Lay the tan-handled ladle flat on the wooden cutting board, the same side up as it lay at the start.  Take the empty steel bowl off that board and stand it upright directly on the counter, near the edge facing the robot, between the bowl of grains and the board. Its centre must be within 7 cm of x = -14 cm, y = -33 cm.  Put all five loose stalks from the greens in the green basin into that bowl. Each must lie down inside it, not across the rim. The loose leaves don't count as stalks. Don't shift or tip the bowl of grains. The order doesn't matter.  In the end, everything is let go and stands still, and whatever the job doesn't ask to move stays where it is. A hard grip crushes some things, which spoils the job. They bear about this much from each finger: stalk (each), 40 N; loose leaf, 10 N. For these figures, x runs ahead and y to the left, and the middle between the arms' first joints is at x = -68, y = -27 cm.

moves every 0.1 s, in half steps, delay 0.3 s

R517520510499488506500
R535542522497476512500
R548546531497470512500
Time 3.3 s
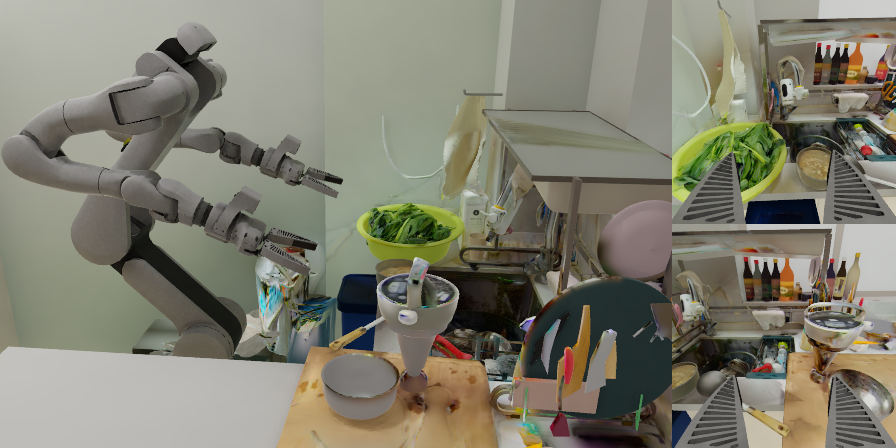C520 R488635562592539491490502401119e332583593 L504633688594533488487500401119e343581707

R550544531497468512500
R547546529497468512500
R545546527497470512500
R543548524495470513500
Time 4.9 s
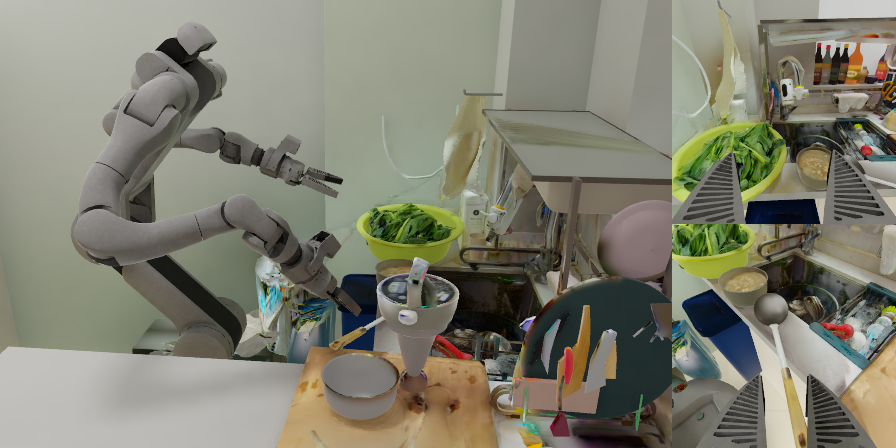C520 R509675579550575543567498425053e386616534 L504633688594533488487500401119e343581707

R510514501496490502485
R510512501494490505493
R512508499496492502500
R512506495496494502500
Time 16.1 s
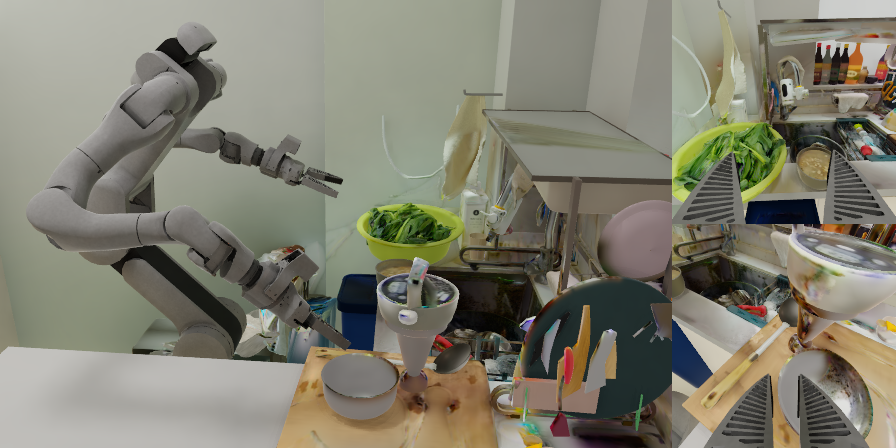C520 R505667525569570518536487408034e367608535 L504633688594533488487500401119e343581707

R514522501
R512520501
R510512499
R508510499
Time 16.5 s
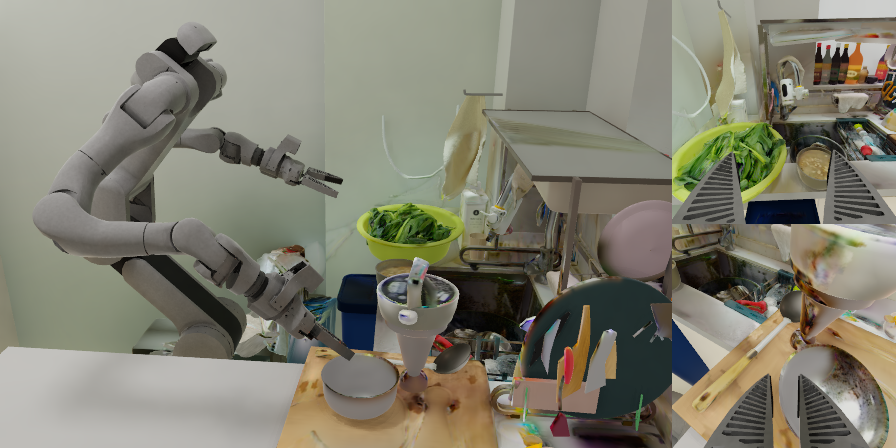C520 R507673526569570518536488408034e369609536 L504633688594533488487500401119e343581707

R508510499
R506510499
R506508499
R506508501
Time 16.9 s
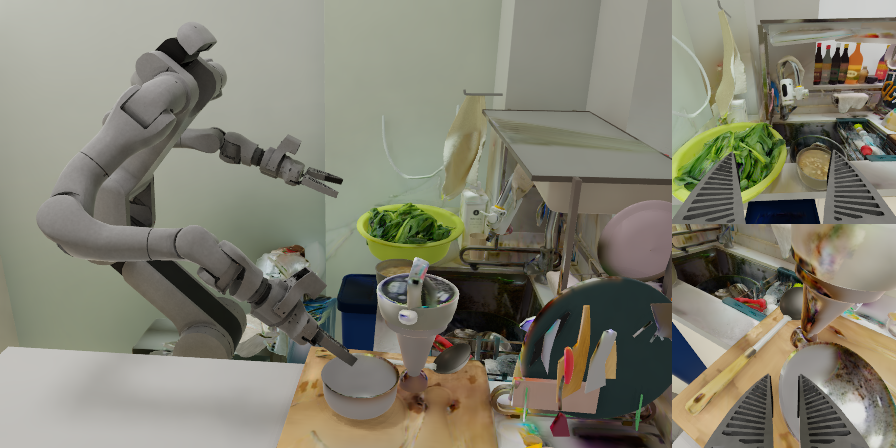C520 R508676526569570518536488408034e370610536 L504633688594533488487500401119e343581707

R506508501
R504508500
R504504500
hold
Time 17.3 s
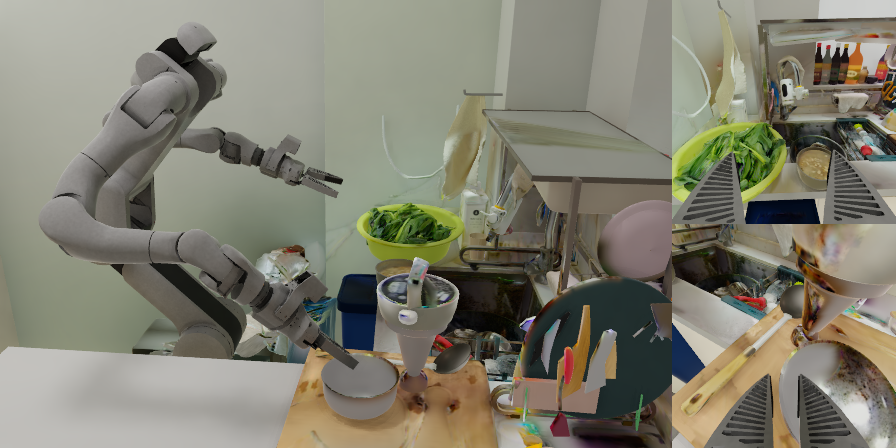C520 R509678526569570518536487408034e371611536 L504633688594533488487500401119e343581707

R502500500498500500465
R502500500498500500465
R502500502500500500485
R500500500500500500491
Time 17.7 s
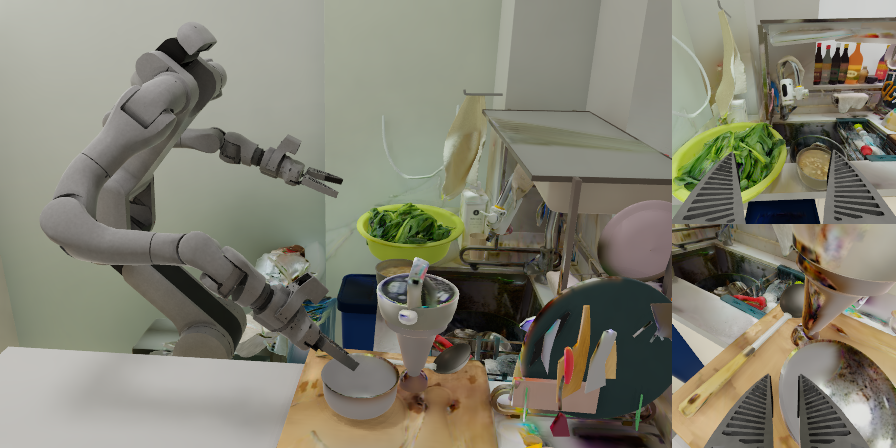C520 R509679526569570517536487408025e371611536 L504633688594533488487500401119e343581707

R500500500500500500491
R500500500500500500491
hold
hold
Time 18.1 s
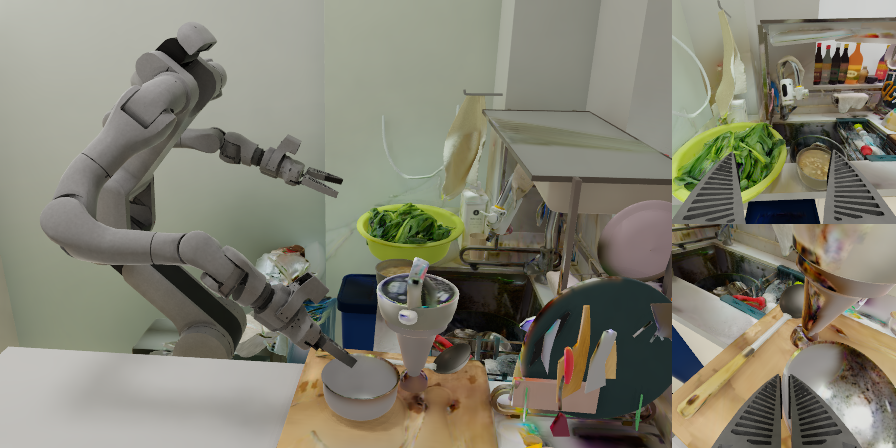C520 R509679526569570517536487408009e371611536 L504633688594533488487500401119e343581707

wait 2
R490486499
R480470500
R468462522500498502491
R460462542
R466470560502496500491
R475480567502496500491
R487488570
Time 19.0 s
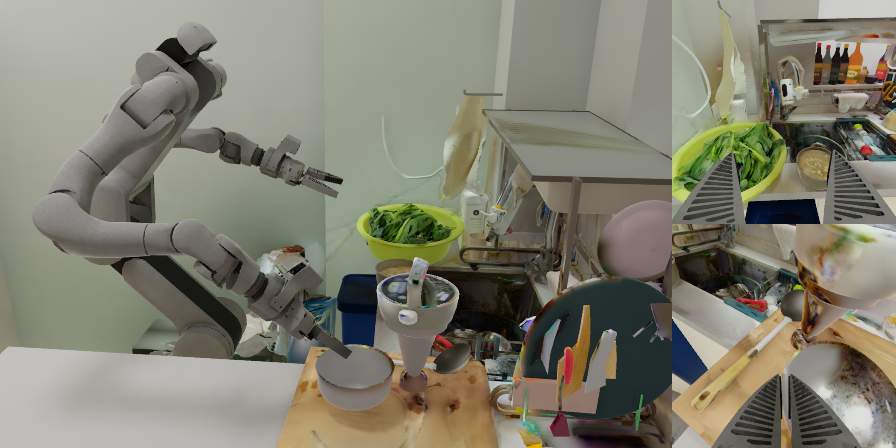C520 R506672528569570517537486408009e367609537 L504633688594533488487500401119e343581707

R496496575502496502491
R502498574
R508496572500496498491
R512494571
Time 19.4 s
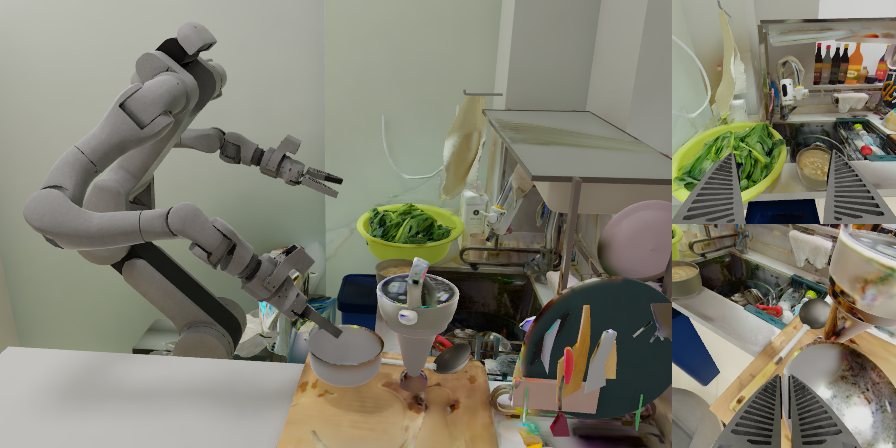C520 R502669541569570519539486409009e362608540 L504633688594533488487500401119e343581707

R513496569500496500491
R519496566
R525494564500496498491
R529494563500494496491
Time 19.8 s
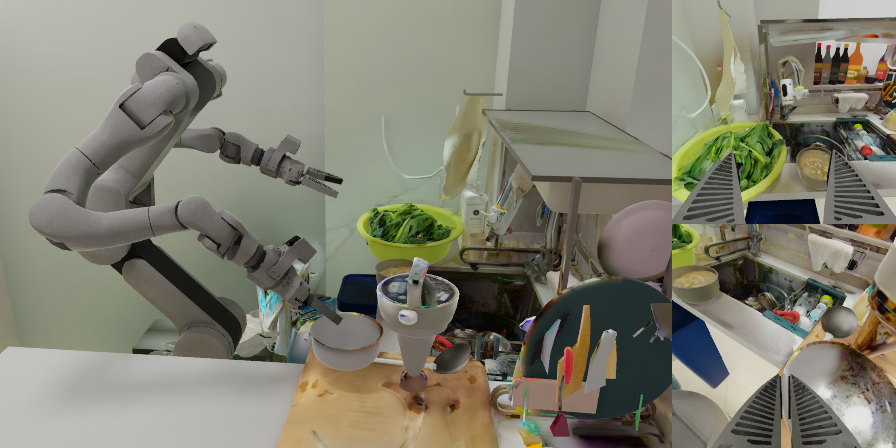C520 R502670557568571521542487410009e363610542 L504633688594533488487500401119e343581707

R533496563498494498491
R535496561498494498491
R540492558498494496491
R542496556
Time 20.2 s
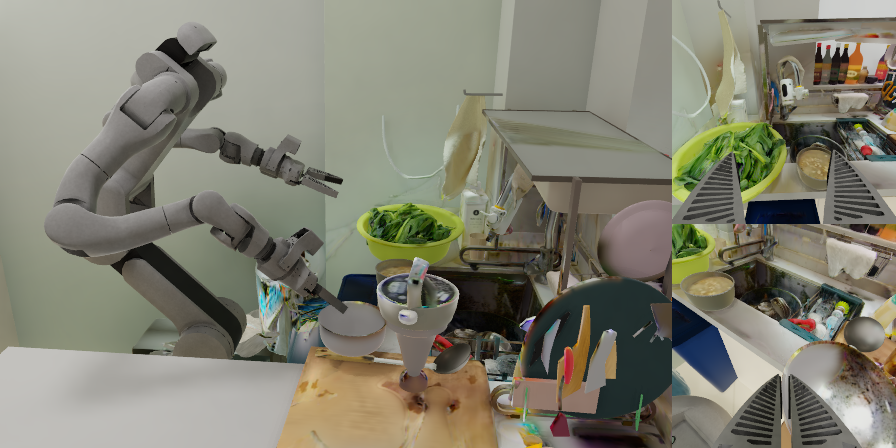C520 R506671571566571524545488412009e369614543 L504633688594533488487500401119e343581707

R542496554500496498491
R544496556500496498491
R544496556500496498491
R544496556500496498491
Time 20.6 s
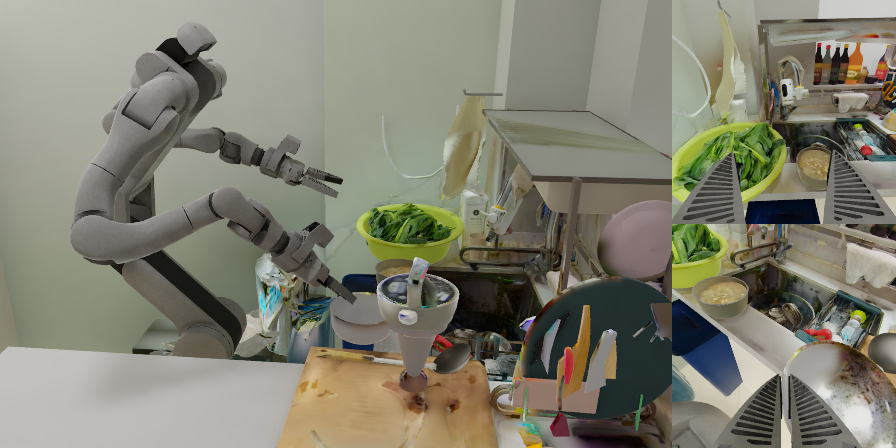C520 R512671585565571527549487414009e378620545 L504633688594533488487500401119e343581707

R544496556500496498491
R544496556500496498491
R546496555500496496491
R544498558500494496491
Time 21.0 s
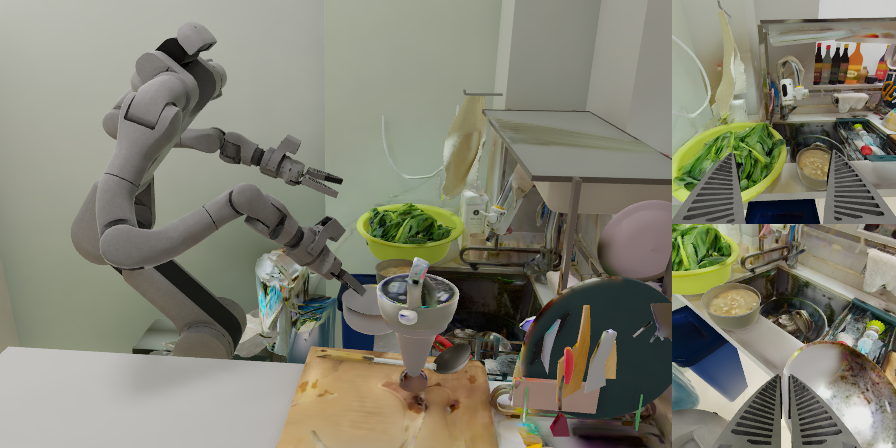C520 R518673598564571529552488416009e389624548 L504633688594533488487500401119e343581707

R543498560e560510520
R544502556500496498491
R540504556500494500491
R528500535
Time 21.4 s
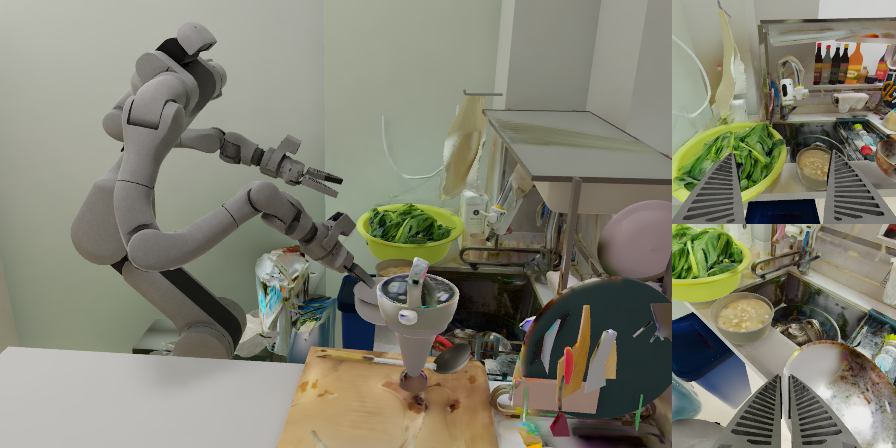C520 R525674610563570532556487418009e400627553 L504633688594533488487500401119e343581707

R524510522
R518524520
R516518518
R513514513
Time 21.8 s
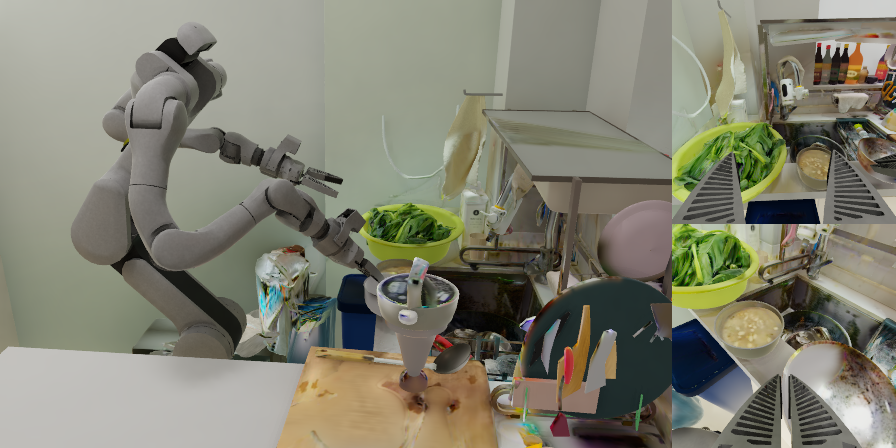C520 R531676620562571534558487420009e408629557 L504633688594533488487500401119e343581707

R511516509
R509516509
R509512507
R509508507
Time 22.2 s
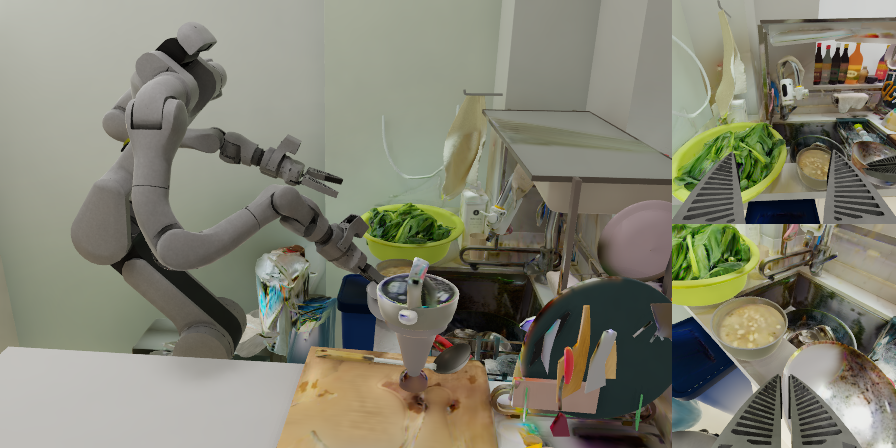C520 R533681623562571533558487420009e409629559 L504633688594533488487500401119e343581707

R508502503
R506502501
R504504502
R504508502
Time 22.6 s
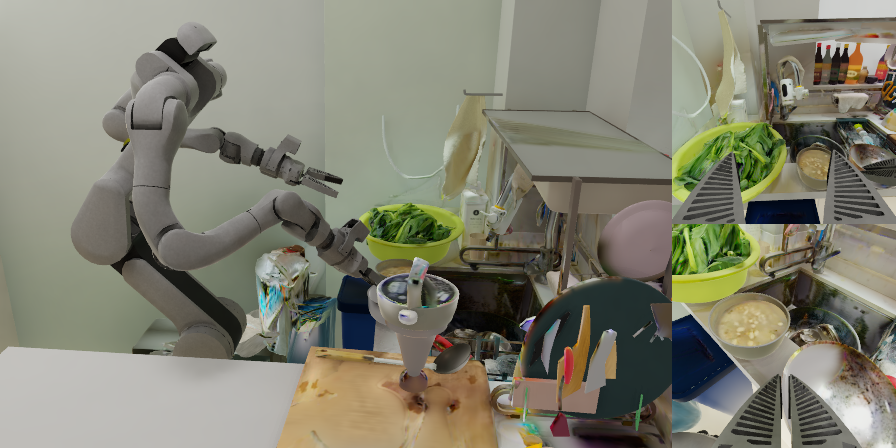C520 R533684624562571533558487420009e409629560 L504633688594533488487500401119e343581707

R502510500e499498490
R502506500e499498488
R502500502
hold
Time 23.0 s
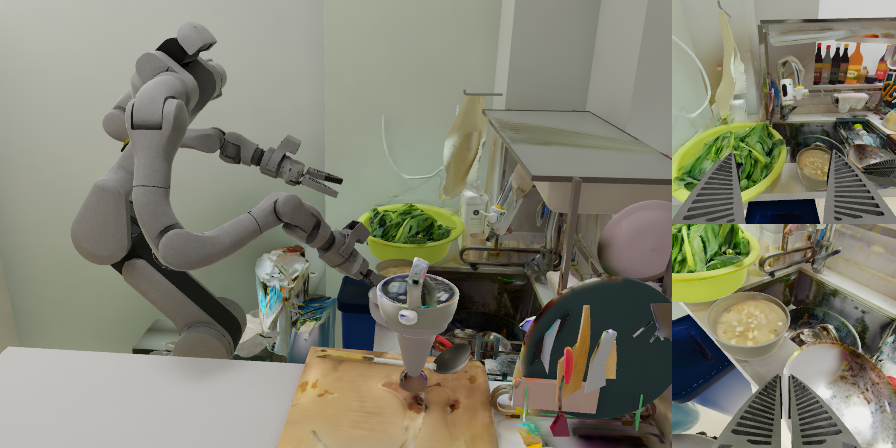C520 R534685624562571533558487419009e409629560 L504633688594533488487500401119e343581707

R500500502502500500521
R500500502502500500521
R498500502502500500517
hold
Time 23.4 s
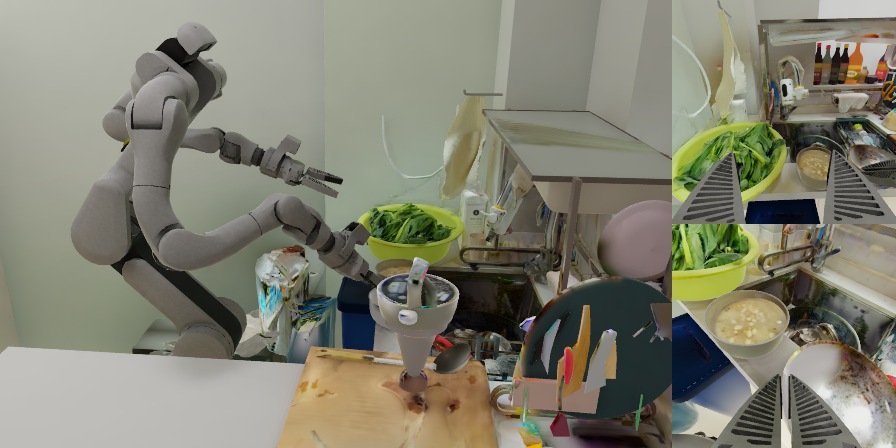C520 R534686624563571533558487419011e410629559 L504633688594533488487500401119e343581707

hold
hold
hold
hold
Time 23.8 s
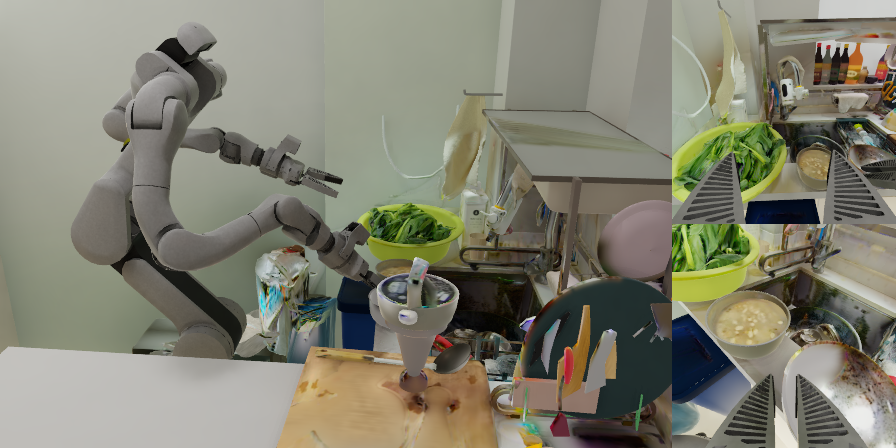C520 R534686624563570534558487419028e409629558 L504633688594533488487500401119e343582707

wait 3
R494470497 L524500499500504502487
R485442492 L550500501501506506487
R483452492 L550492497500506502495
R476462480500502500500 L552488494500506502488
R466458467502506500500 L556494496500508504488
R467468473 L550490495500506502494
R461480470504508502500 L550490495500506502488
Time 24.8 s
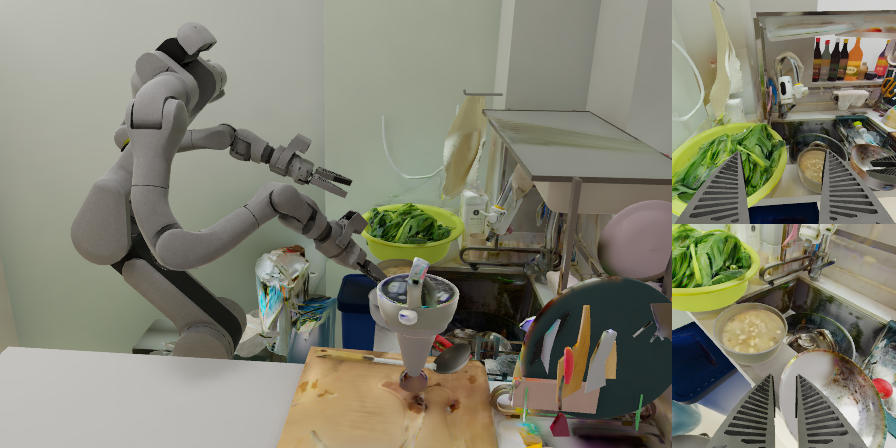C520 R532676622564569534557487419028e408629558 L512634689592536485484500401102e350592709

R457478454506512499500 L554492496500508504488
R454486463506510501500e440492482 L552492496500506502494
R454486463506510501500e440488482 L554492498500506502488
R459476452506512497500 L556496498500508504487e592542534
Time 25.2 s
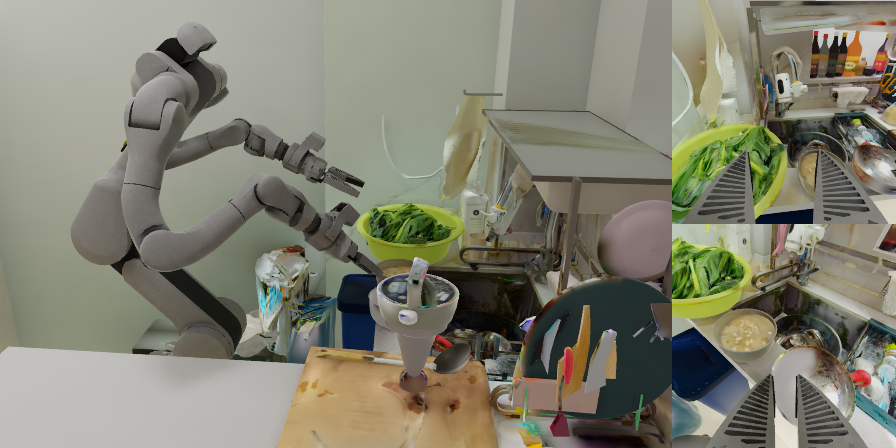C520 R527668615567568532552488415028e402628556 L521633689590540481480500402083e363606713

R458482462506510499500 L550494499500506504494e584532533
R454484465508508501500 L553494502502506504488
R453478459508510499500 L557494502502506504488
R456484468508510499500 L550492501500506502494
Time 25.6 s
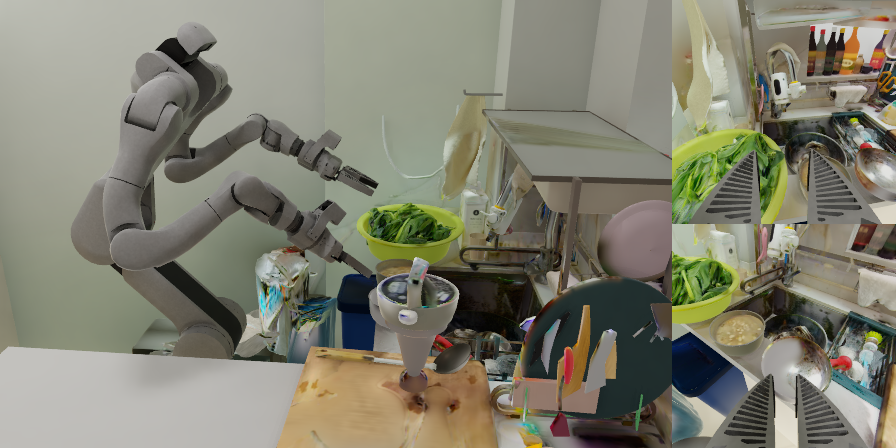C520 R520663605570565529545492411028e389626554 L531633689588543477475499403066e379615718

R454484469508510501500 L550492499500506504487
R453480459508512499500e427468496 L554498500501508506486
R458482466508510499500e433466493 L550494501502508504494e572494533
R460486462506510497500 L557494504502508504485
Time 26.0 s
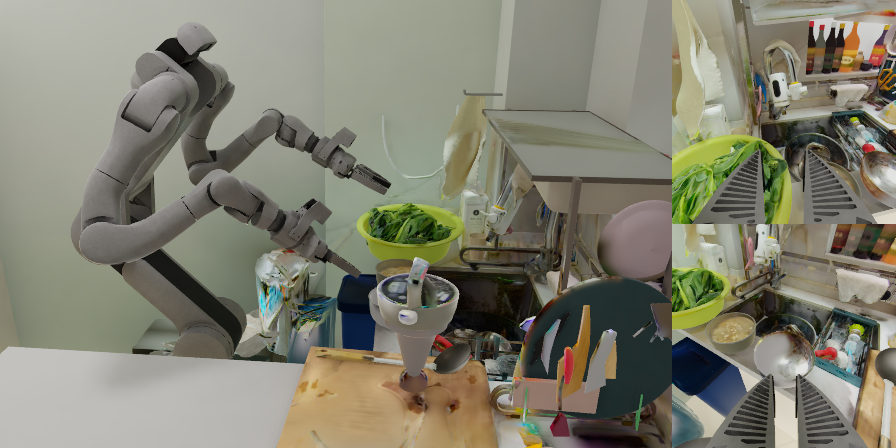C520 R512658596573563526537495407028e376622553 L541633689585546474471500404050e395619723

R459482454503514494500 L567496507503508506484
R454484451503516494500 L569496507505514513488
R454486449503516494500 L565494507510520517500e621422578
R456486448503516494500 L560490516516522518500e614382592
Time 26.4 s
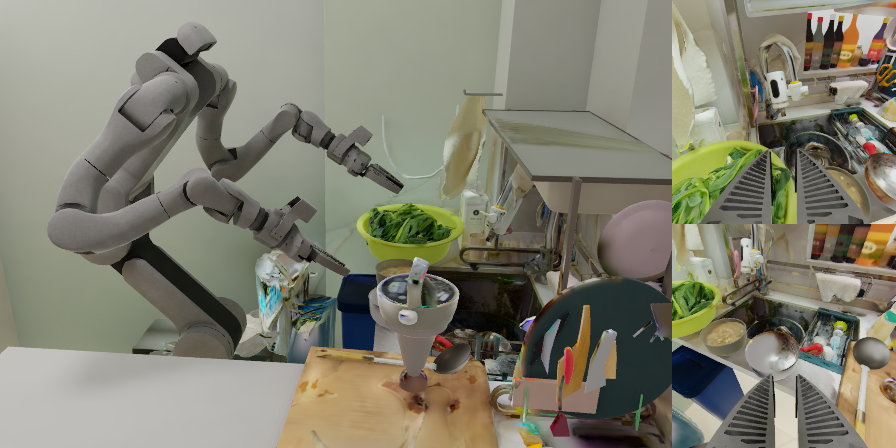C520 R505653586577559522529498404028e362615553 L551633689582550470466499406027e412617730

R456486446503516494500 L553492529520522520500
R471496469502510496500 L548490535520522520500
R485504492 L544486534518522520500
R496506500 L544480534518522518500e587342527
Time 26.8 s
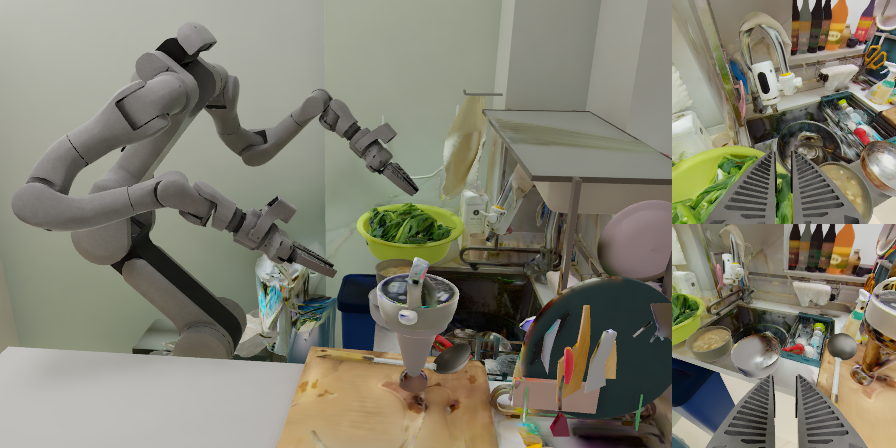C520 R498648575583554514518499402028e345603558 L562635688568562462452499412020e434602743

L546472535518522518500e585346507
Re501496488 L549462543518520514500
Re501496488 L552454537515520512500
L547464527521514510500
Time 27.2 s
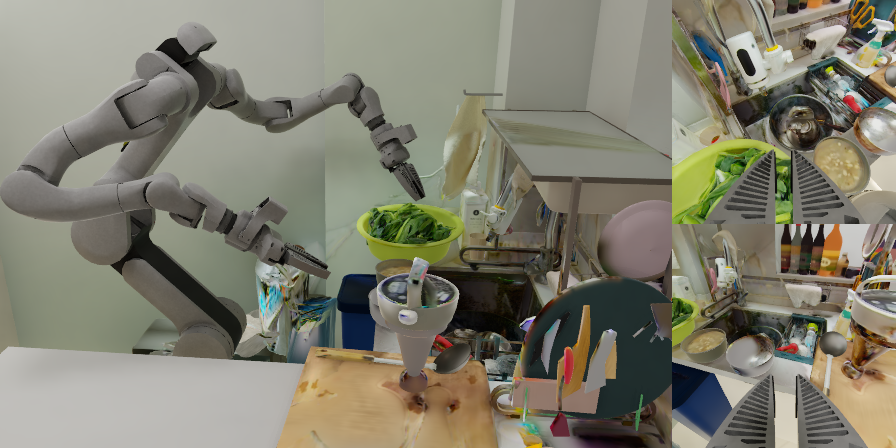C520 R495648573584553512515499401028e340598561 L566641690546579459436498423020e453575749

L547470521527508507500
L529488511527508507500
L521492508525506505500
L513498509521504506500
